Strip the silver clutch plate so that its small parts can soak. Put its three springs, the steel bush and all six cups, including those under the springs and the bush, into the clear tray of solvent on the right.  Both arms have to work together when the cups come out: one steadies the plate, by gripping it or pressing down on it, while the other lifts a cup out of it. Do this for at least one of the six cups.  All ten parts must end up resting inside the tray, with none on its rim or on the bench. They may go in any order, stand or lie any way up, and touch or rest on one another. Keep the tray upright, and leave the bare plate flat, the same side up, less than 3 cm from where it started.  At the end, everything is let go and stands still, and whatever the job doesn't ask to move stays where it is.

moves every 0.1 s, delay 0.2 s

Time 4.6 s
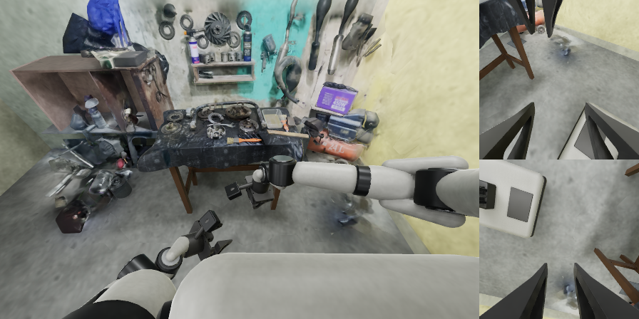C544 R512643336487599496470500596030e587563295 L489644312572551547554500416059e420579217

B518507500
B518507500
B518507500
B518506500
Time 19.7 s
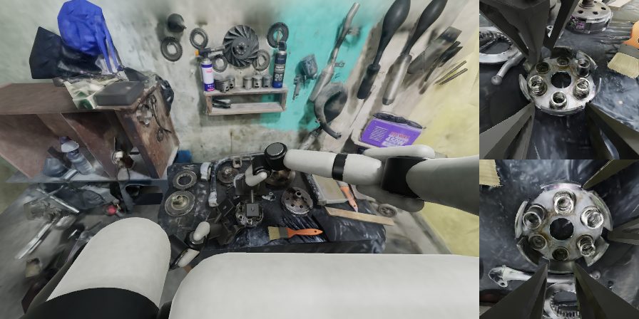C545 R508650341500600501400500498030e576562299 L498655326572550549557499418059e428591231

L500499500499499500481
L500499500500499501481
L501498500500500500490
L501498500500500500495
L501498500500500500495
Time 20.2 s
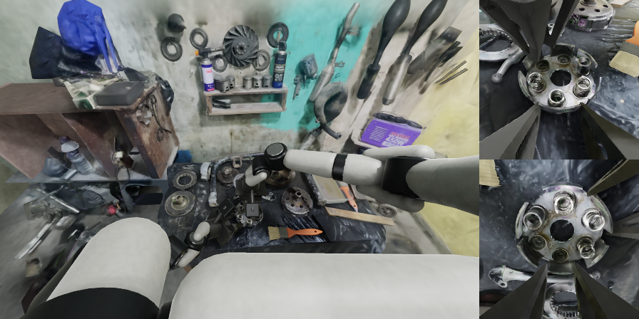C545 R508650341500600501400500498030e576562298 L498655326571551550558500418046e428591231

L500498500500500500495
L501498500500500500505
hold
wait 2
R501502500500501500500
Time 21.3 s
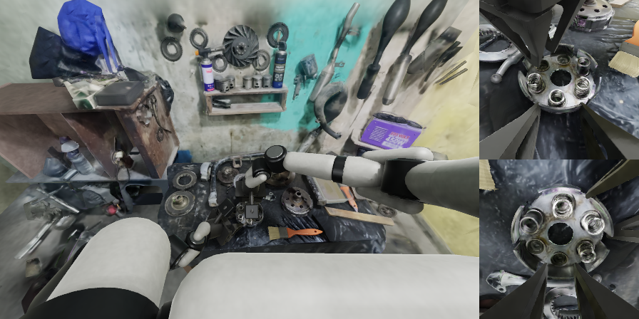C545 R508652340500600501400500500030e576563298 L498655326571551549558499418046e428591231

R500505500
R500505500
R500504500
R501503500
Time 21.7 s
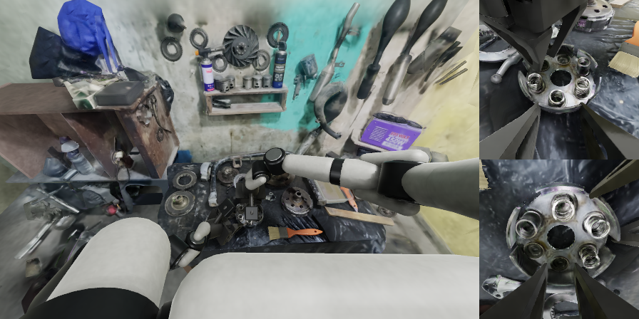C545 R508654340500600501400500500030e575564298 L498655326571551550558500418046e428591231

R501503501
R501503501
R500502501
R500501500
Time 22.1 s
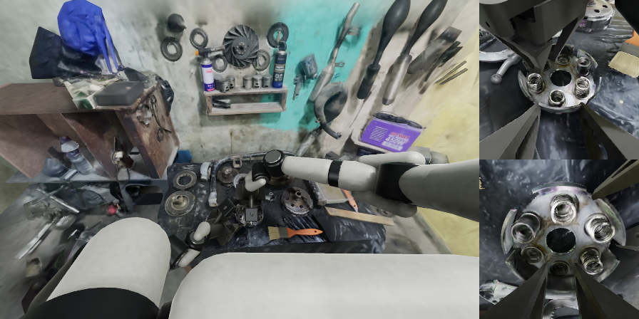C545 R508656340500600501400500500030e574565298 L498655326571551550558500418046e428591231

R500500500
R501501500
R501501501
R500500500
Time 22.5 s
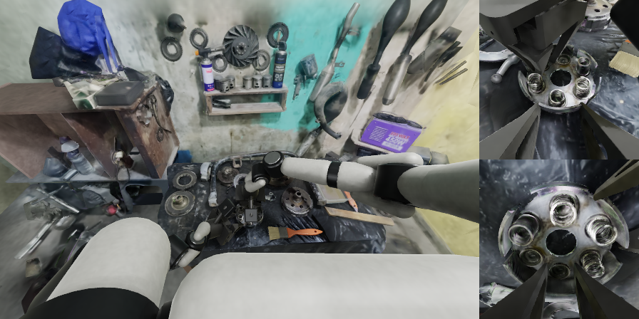C545 R508657340500600501400500500030e574565298 L498655326570551550558500418046e428591231

R500500500
hold
R501499500
R501498499
R501498500
R502499500500500500487
R502499500500500500487
R502499500500500500493
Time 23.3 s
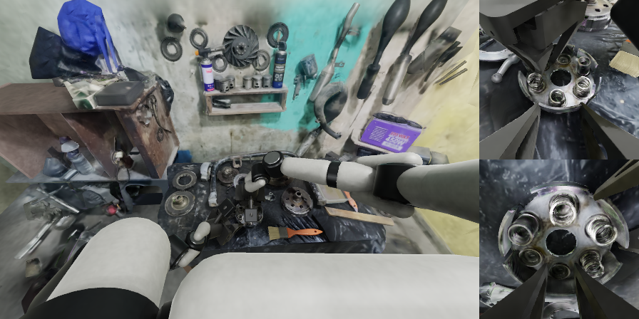C545 R508657340500600501400500500028e573565298 L498655326570551550558500418046e428591231

R501499500500500500495
R501499500500500500495
R501499500500500500495
R501499500500500500505
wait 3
R500497500
R500495500
R500491499
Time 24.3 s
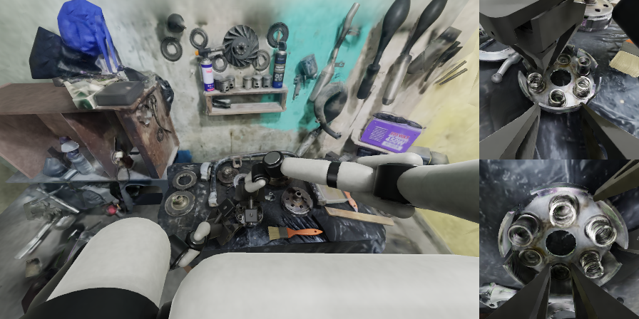C545 R508657340500600501400500500023e574565298 L498655326570551550558500418046e428591231

R501489499
R501481498499502499500
R502474498
R505467499499506500500
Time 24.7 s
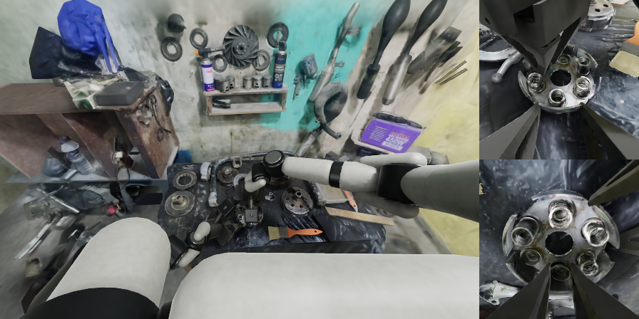C545 R508655339499600501400499500023e576564297 L498655326570551550558500418046e428591231

R511466499498511499500
R523471501497513499500
R530475504496513499500
R536481507496514499500
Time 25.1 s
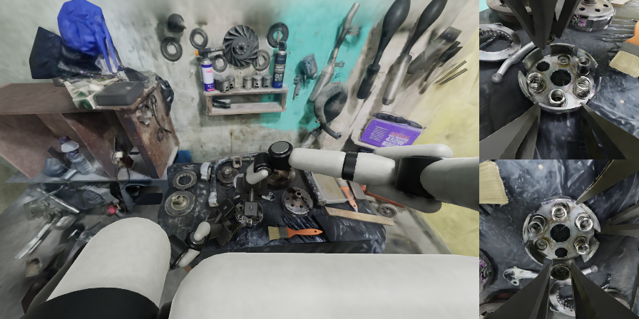C545 R509643337499600498400499509023e582559297 L498655326570551550558500418046e428591231

R537483509497514500500
R537487508499513500500
R538491508500514500500
R537493509500514500500
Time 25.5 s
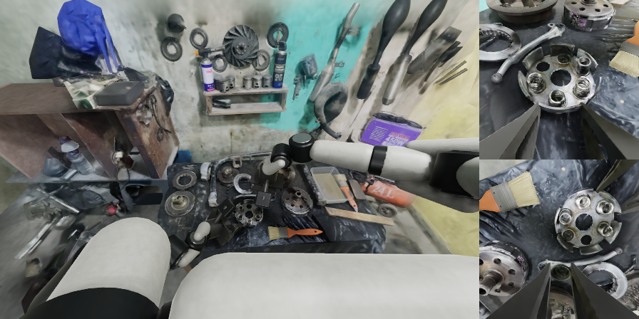C545 R522637338498600493404500526023e591553293 L498655326570551550558500418046e428591231

R536493510500514500500
R536494510500513500500
R535495509501513500500
R536496509501514500500
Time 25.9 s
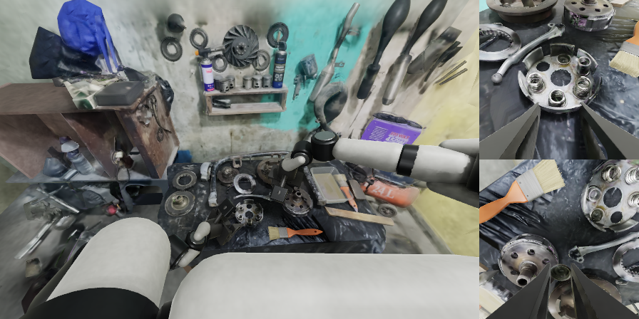C545 R537636341498600493410501543023e599549288 L498655326570551550558500418046e428591231

R535496508500514501500
R536496509500514501500
R537498508500514500500
R537500507499514500500
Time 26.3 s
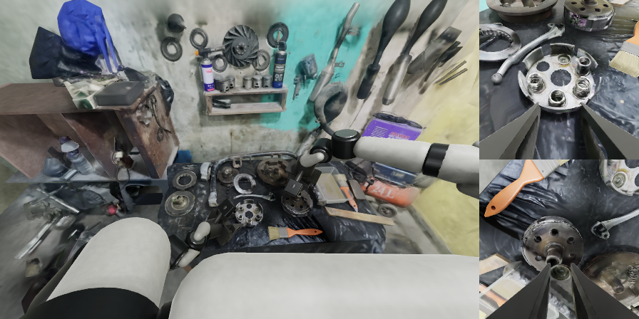C545 R549634344497600495417500556023e604546284 L498655326570551550558500418046e428591231

R538499508499514500500
R538499509500514500500
R537499508500514500500
R537500507500514500500
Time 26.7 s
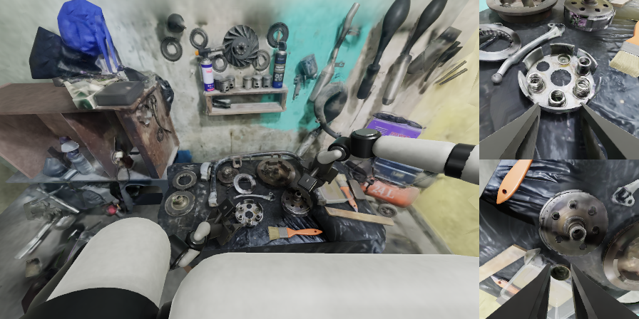C545 R565634347496600495430500571023e608543280 L498655326570551550558500418046e428591231

R537501507500514500500
R537502508501514499500
R536503507501514499500
R532505506501512498500
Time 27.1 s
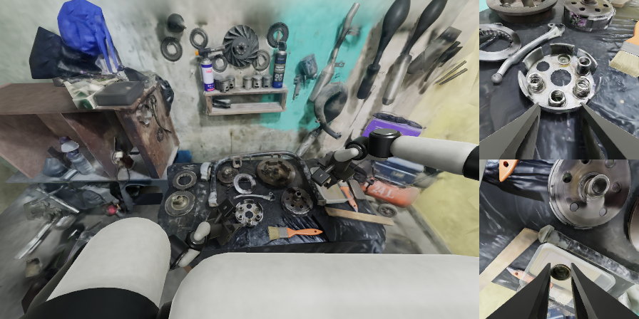C545 R579635350496600497443500583023e611542277 L498655326570551550558500418046e428591231

R530506506501512498500
R517503504501507499500
R514505504501506499500
R513507505501507499500
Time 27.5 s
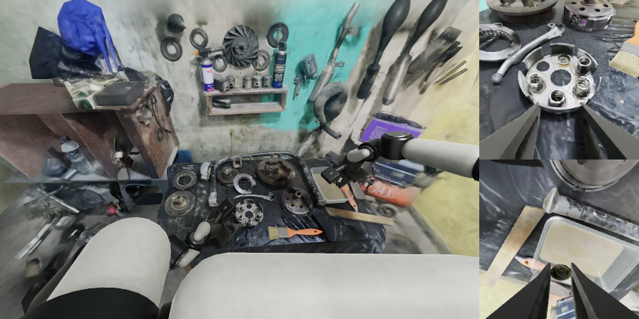C545 R591637352498600499456500590023e612542275 L498655326570551550558500418046e428591231

R513507504501507499500
R504508502500504500500
R499508503500503500500
R499508504501503500500
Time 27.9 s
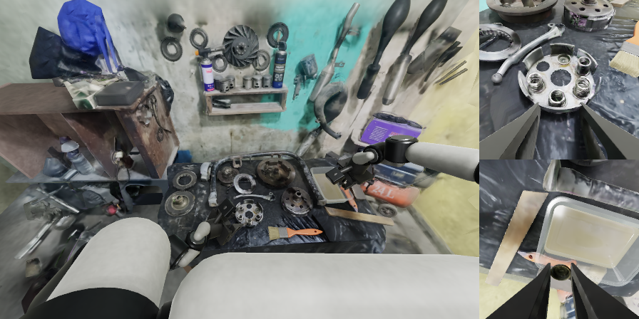C545 R597639352500600499463501593023e612543275 L498655326570551550558500418046e428591231

R499507503
R500506503
R500506504
R499506504
